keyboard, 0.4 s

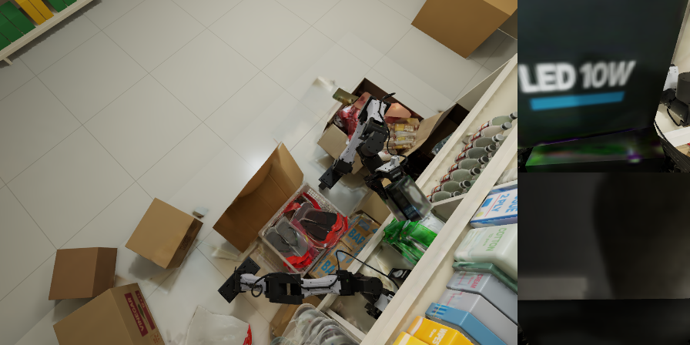R 502 1074 -218, 72 13 -68, -69 -1 -73, 69. L 466 880 208, 49 13 -86, -87 0 -49, 60. Camera 1640, 0 95 30, 100 0 0

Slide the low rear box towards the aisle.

R> x5 L> x5
